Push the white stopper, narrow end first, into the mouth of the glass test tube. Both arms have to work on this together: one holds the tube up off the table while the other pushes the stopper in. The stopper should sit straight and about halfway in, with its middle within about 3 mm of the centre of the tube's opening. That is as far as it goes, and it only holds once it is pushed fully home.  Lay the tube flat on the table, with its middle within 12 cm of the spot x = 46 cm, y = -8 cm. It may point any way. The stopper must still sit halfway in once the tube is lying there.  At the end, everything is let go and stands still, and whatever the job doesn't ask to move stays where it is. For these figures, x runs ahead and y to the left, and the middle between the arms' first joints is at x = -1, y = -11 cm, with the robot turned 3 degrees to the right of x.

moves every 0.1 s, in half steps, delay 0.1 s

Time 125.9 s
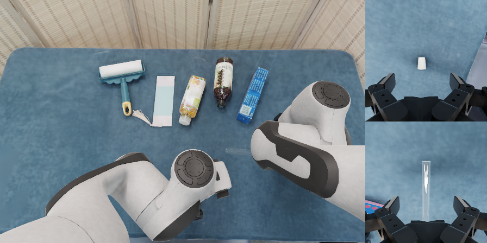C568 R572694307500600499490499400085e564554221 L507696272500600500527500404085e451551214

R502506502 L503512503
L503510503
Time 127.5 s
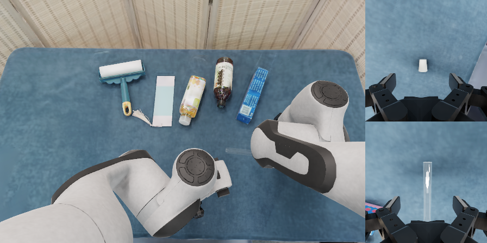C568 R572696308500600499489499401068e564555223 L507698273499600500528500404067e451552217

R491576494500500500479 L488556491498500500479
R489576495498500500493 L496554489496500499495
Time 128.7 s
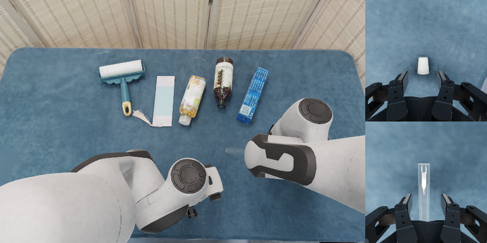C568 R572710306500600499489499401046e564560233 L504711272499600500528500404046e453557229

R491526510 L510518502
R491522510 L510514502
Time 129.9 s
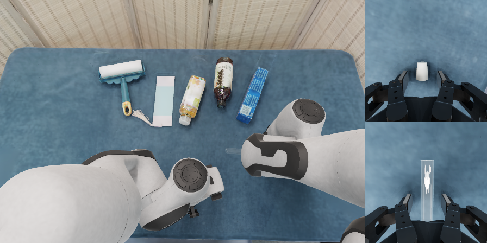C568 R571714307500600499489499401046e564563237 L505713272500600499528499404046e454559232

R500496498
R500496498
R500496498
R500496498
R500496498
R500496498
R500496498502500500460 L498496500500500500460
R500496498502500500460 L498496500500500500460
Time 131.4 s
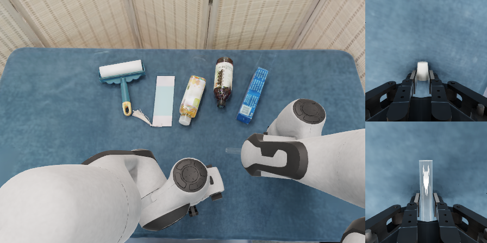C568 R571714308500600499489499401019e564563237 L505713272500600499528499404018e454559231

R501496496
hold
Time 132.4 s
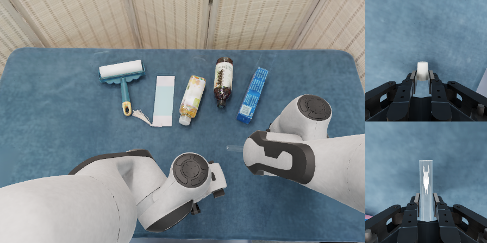C568 R570705308500600501490501401019e564558229 L506704273501600498529498404018e451555223

R468382489511454498490 L483422494487506501490
R440396484513448497490 L482430496484506498490
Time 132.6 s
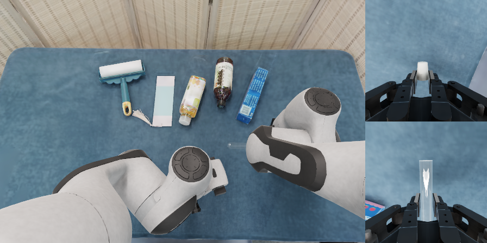C568 R570695309500600504500504400019e563554221 L505697273500600496528496404018e450552216

R445436481508420494490 L475440503482508498490
R461468481502396490490 L474446508480508496490
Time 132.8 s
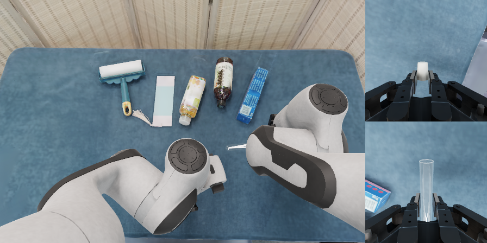C568 R565688309499600509516508402019e562552215 L503693273500600492526492404018e449551211

R485494486499378487490 L466458515480508496490
R499504494497372487490 L461468520481506494490
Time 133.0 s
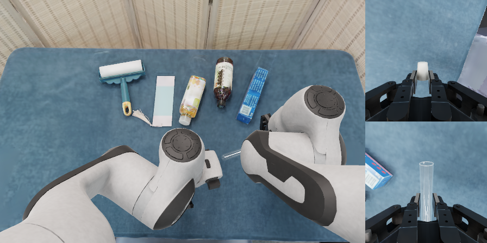C568 R562686307500600509545509411019e561551212 L500689274500599488525489404018e448550208

R504508499497368487490 L456476523479506493490
R504506501497368487490 L455482525479506493490
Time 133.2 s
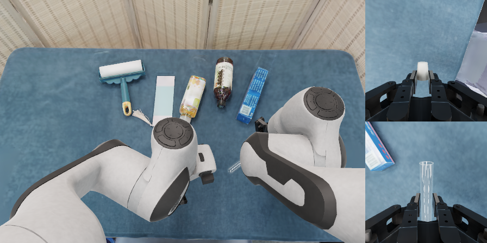C568 R562686307500600509572507431019e561551211 L495687276500599484523485404018e448550208

R503504503499368487490 L455486525477506491490
R503504503499368487490 L459490526477506491490
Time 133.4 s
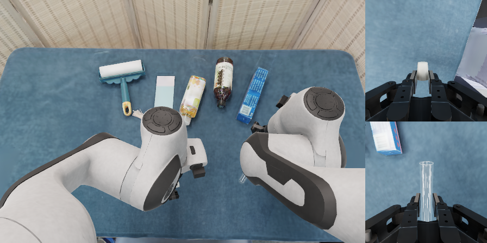C568 R562686307500600509592504460019e561551211 L490686278500598480522481404018e447550208

R503504503499368487490 L461494526478506489490
R502504502499368487490 L463498528478506489490
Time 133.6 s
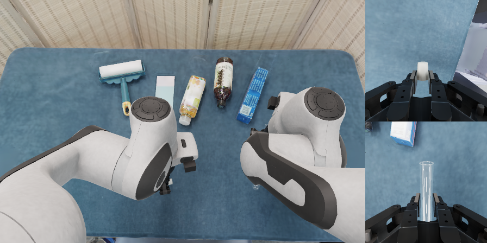C568 R562686307500600510600501493019e561551211 L485684279500597476521477405018e446550209

R471500502501396488490 L467504527478506489490
R441496499504424491490 L471508528478506489490
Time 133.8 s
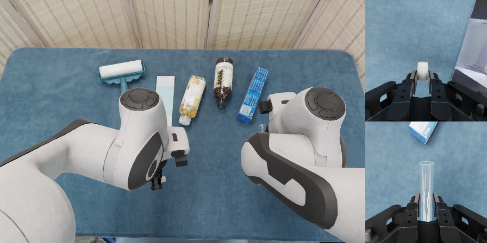C568 R562686307500600510597498524019e561551211 L481683281501596473519473406018e445550210

R429492498508448494490 L480512526480506489490
R416492497510454492490 L480514526479506491490
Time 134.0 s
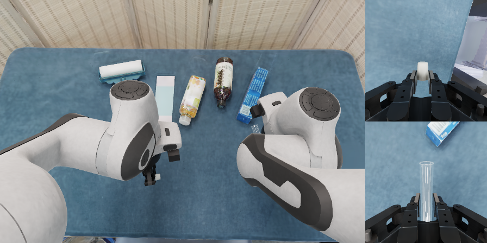C568 R556686307499599511593496537019e560550211 L478683282502595469518469407018e444550212

R413490495512456492490 L477514528479506491490
R421492494510460490490 L478512526481506494490
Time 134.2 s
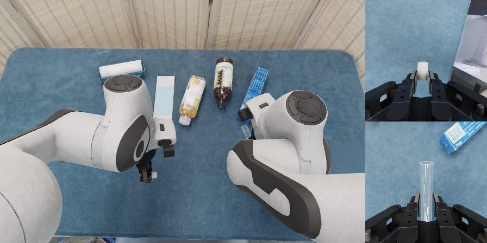C568 R550686307499599514589495546019e559550210 L476683283503594466518466408018e443551215

R419494494512458491490 L471512528483508494490
R417496496513456489490 L466512531483508494490
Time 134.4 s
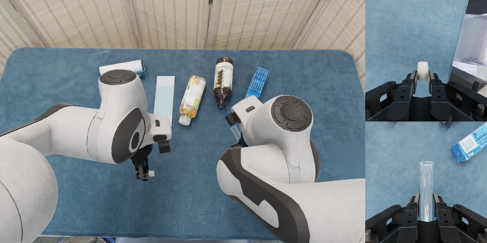C568 R543685306499599517584492554019e558550209 L474683285505593463517462409018e442551217

R425498495510460490490 L467512529485508495490
R421498496511460488490 L464514531483508494490
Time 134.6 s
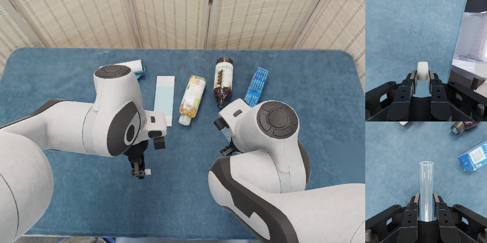C568 R537685306499598520578488562019e557550209 L471683286505592460516460410018e441552219

R416498497513460489490 L462514530483510494490
R422500499513464489490 L467514529482510496490
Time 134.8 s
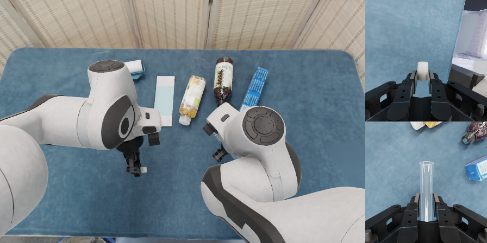C568 R531685305499597523571484569019e556550208 L468683287506590457514457411018e440553222

R416504497510464490490 L464516531482510496490
R412506499511462488490 L464516533483508494490
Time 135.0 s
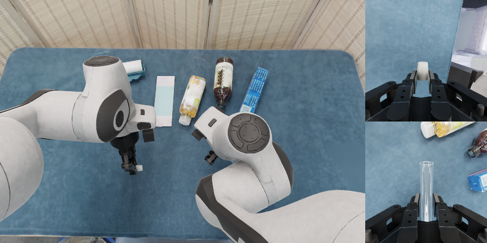C568 R525684304500597526564480574019e555550208 L465683289506589455513454412018e439554224

R418508502510466490490 L466516531485508495490
R411512504510466490490 L462516530485508495490
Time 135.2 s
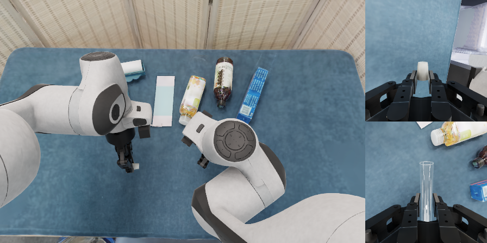C568 R519684303500596529556476579019e554550208 L462683290506587452512452413018e438555227

R404514509511464488490 L460516532483508494490
R409516512509466490490 L463514528483508494490
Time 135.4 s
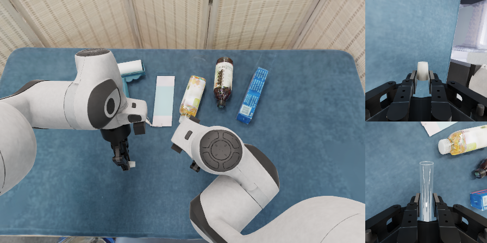C568 R514683302500595532549472583019e554550208 L459683291507586450511449415018e437556229

R402520517509466490490 L462516532483508494490
R398522518509464488490 L460518534483510494490
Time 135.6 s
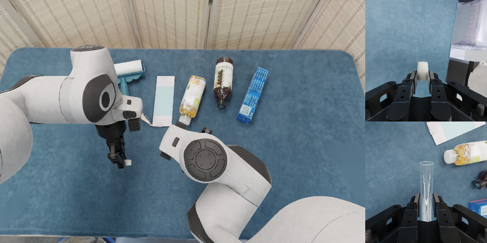C568 R507683301500594535541468586019e553550209 L456683293507584447510446416018e436557232

R405522520509468488490 L464518533485510495490
R403524519507466485490 L461518534485508495490
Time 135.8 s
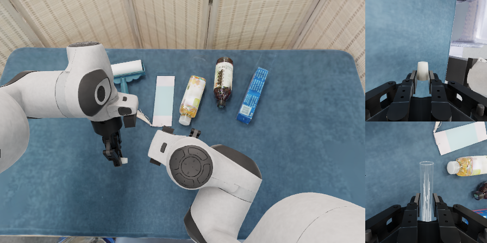C568 R500683301499593538532465588019e551551211 L454684294508583444508444418018e434558234

R401524521510466484490 L460518534483508494490
R409522520510468484490 L462516530483508494490
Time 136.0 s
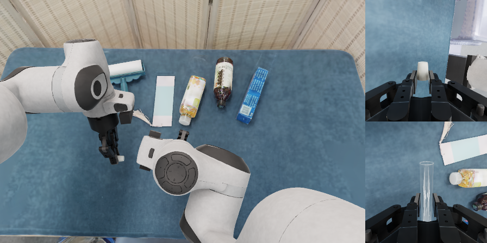C568 R494684300498592540523462589019e550552213 L451684296508581442507442419018e433560237

R409522520510470484490 L466518533485508495490
R415522522510472484490 L472518535485508495490
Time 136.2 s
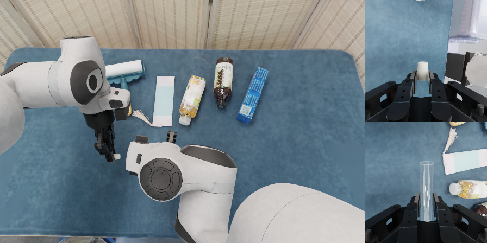C568 R488684300498591542515459590019e548553215 L448684297508579440506439421018e432562240

R421520523510474484490 L476518532487508495490
R429520523507478485490 L481518529486508497490
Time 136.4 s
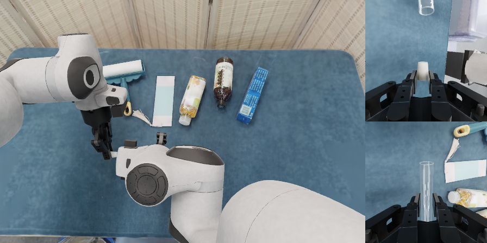C568 R483684300498590544507456590019e546554216 L446684299509578438505437422018e431564242

R450520523507486489490 L486516524490508498490
R468520525504492493490 L502516517492506498490
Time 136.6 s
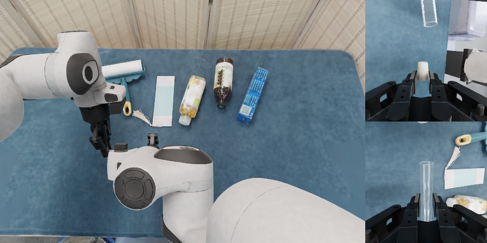C568 R479684299498589545502455589019e545554217 L446684300509577436504436423018e431565244

R482518527503494495490 L511514513494506499490
R488518526 L519512508494506499490
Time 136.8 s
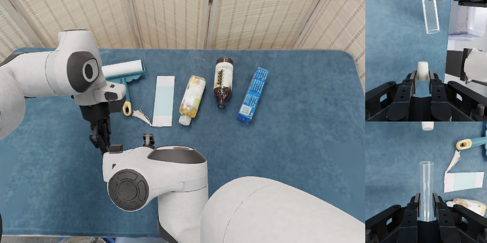C568 R478685300498589545501455589019e544555218 L446685301509576436504435424018e431566245

R490516524 L525512508494506499490
R490516524 L527512508494506499490
